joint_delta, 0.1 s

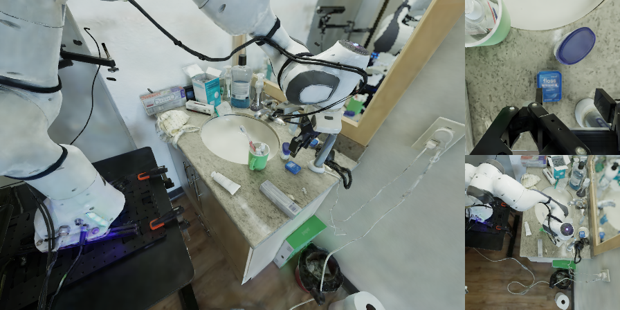R joints -13 35 -3 -97 13 132 56, 662 -159 85, 5 13 -99, 99 14 6, 65. Camera 209 -441 518, 37 61 -70, 86 -50 1

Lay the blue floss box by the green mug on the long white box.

R500527490530479463495501
